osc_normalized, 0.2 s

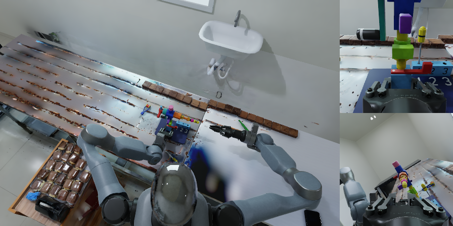R 496 -205 198, 24 97 -1, 81 -21 -55, 24. L 582 38 27, 87 -25 -42, -29 -96 -2, 38. Camera -125 12 1229, 56 2 -83, 7 -100 2

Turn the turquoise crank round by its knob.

[0.000, 0.000, 0.000, 0.000, 0.000, 0.000, 0.51, -0.010, -0.017, 0.006, 0.001, 0.008, 0.009, 0.58]
